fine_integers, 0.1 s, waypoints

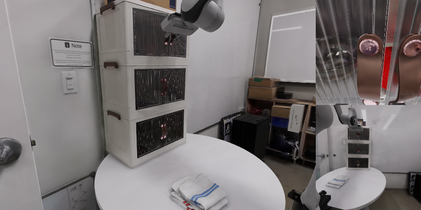R 655 -54 674, 85 1 -53, 0 -100 0, 36. Camera 42 605 532, 71 -66 -23, -68 -73 -1
65492,-5359,67442,-27424,-37,-15211,3637

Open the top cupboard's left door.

66402,-5467,67440,-27482,-94,-15248,3492
